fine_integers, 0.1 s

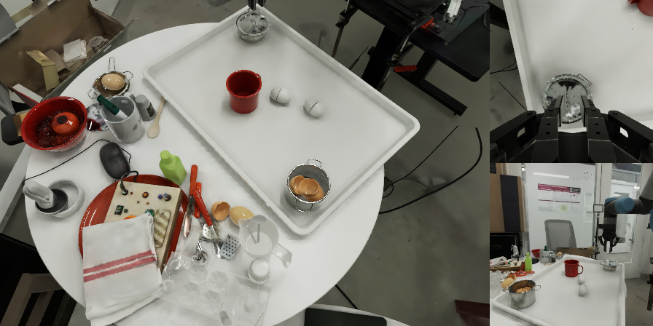R 343 -268 148, 0 1 -100, 99 -13 0, 22. Camera 894 308 739, -30 -35 -89, -75 67 -1
34339,-26796,14772,-23533,-20722,-71,2198

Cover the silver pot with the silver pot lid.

32828,-29225,14994,-23241,-21059,-69,2211
